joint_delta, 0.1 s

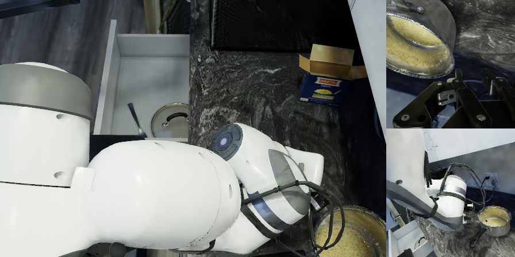R joints -58 31 55 -130 -129 167 85, 589 59 137, 63 8 -77, -35 92 -19, 34. Camera 320 -312 981, 0 54 -84, 100 -1 0

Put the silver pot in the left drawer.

R500492497510516511475501
